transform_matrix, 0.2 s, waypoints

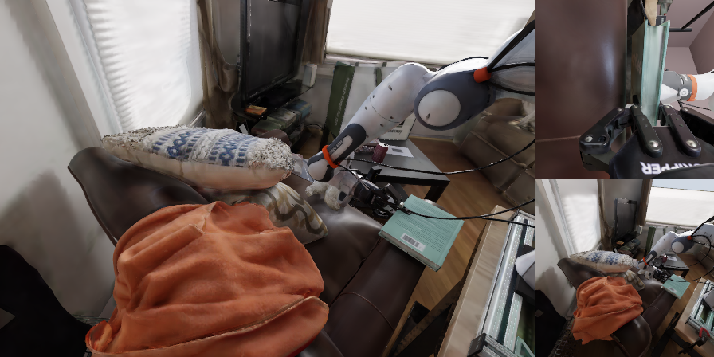R 309 -91 219, -100 1 -2, -2 1 100, 26. Camera 235 619 717, 57 -58 -58, -68 -73 7
matrix: -0.009 -0.018 -1.000 0.309 -1.000 0.014 0.009 -0.091 0.014 1.000 -0.018 0.219; gripper: 0.026

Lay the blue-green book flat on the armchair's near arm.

matrix: -0.005 -0.016 -1.000 0.308 -1.000 0.020 0.004 -0.088 0.020 1.000 -0.016 0.220; gripper: 0.000
